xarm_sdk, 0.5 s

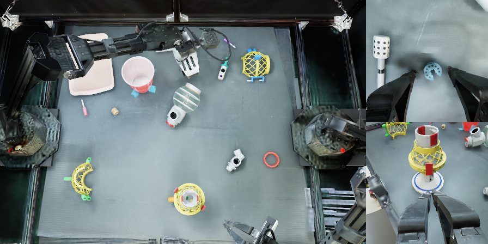R -258 -139 109, 52 78 -34, 83 -56 0, 0. L 251 -42 14, 9 -24 -97, -94 -34 0, 43. Camera -207 -15 934, 27 -1 -96, 0 -100 1
right.set_servo_cartesian([-257.9, -138.6, 108.9, -179.4, -70.1, 55.7])
right.set_gripper_position(0)
left.set_servo_cartesian([250.9, -42.5, 13.7, -180.0, -14.7, -69.8])
left.set_gripper_position(607)

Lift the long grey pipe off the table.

right.set_servo_cartesian([-257.7, -138.6, 109.0, -179.5, -70.1, 55.7])
left.set_servo_cartesian([248.4, -35.1, 42.7, -180.0, -14.6, -69.9])
left.set_gripper_position(621)
